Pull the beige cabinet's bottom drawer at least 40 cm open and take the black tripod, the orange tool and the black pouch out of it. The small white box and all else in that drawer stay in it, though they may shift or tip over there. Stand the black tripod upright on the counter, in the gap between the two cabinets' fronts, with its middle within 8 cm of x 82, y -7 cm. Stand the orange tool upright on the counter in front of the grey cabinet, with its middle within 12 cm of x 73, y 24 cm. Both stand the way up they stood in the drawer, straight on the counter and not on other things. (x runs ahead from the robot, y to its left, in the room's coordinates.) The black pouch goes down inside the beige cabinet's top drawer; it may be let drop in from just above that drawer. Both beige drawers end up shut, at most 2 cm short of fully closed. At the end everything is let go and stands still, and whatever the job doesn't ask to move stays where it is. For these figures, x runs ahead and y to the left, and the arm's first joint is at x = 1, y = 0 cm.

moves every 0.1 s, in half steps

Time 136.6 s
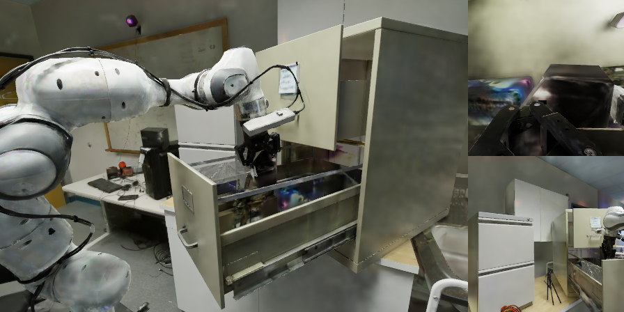C514 R521553416520597515407523472057e412512339

R471312480511552489490
R475312481514552486490
R481310484517552485490
R486310486520552482490
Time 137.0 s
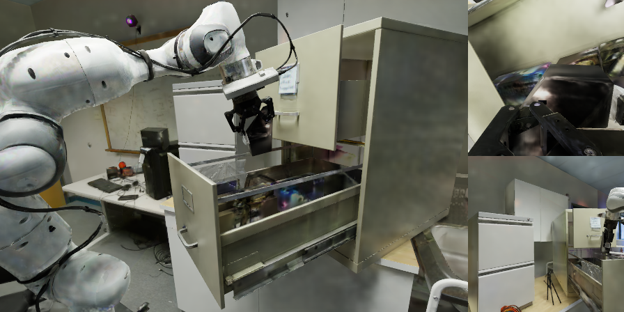C514 R517527416529594520405531495057e409511339

R492310488525552480490
R499310491529550477490
R503312493531548476490
R509312495536546475490
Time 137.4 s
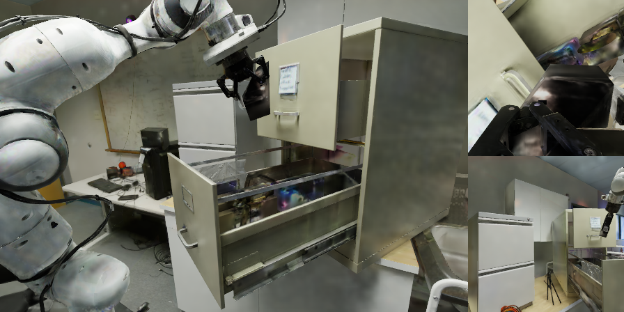C514 R516500417544585528410539519057e409511342

R514312497541546473490
R523310503545544473490
R529310509552542471490
R538316517556540473490
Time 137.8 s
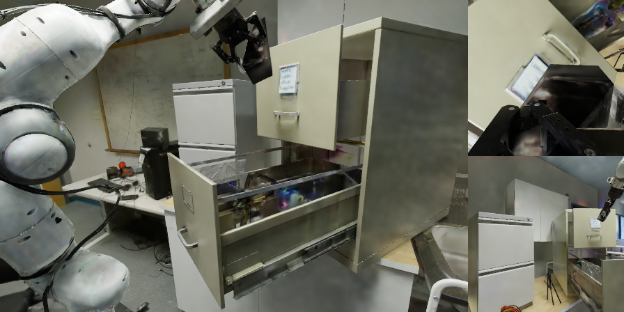C514 R519474418559571538421543544057e409510346

R544322524560540474490
R558336532564538476490
R571348537565536477490
R585374540564534480490
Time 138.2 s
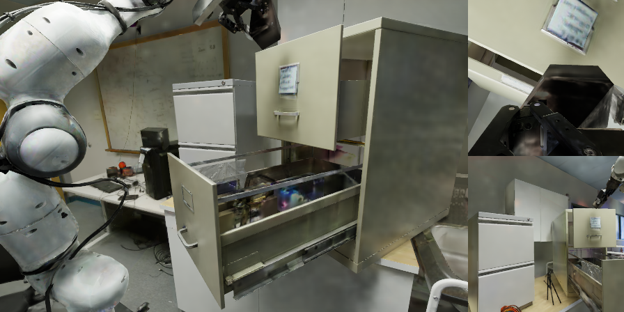C514 R526451424573549548434534567057e412510352

R592396543562532484490
R600430546558528489490
R604454548553526491490
R611490551546524497490
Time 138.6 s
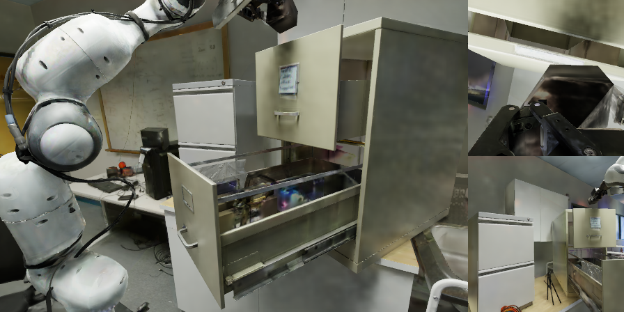C514 R540443433581531550444517581057e417510359

R615518552543522500490
R601534545533518503490
R584540533526516504490
R557532519517512505490
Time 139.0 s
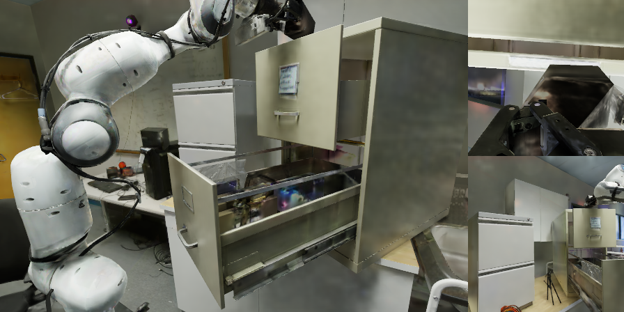C514 R555450442584525548450504586056e422511366

R538524507514508503490
R520508497510504502490
R508498490508504501490
R503492488508504501490
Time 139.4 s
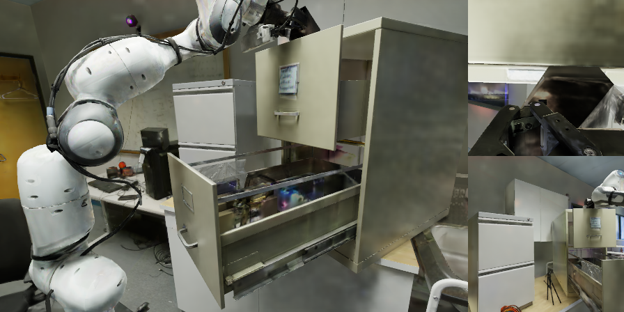C514 R559453443585525547451502587056e423512368

R500488489506504500490
R500490489506502500518
R500490489506502500518
R499490491504502500518
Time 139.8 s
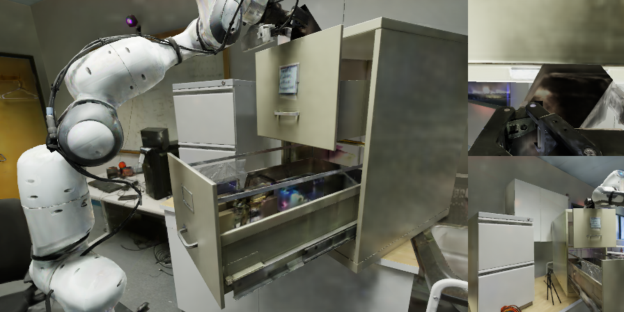C514 R559452442585524547452500588067e423512368

R498494495504502500511
R496498500
R496502500
R497504501
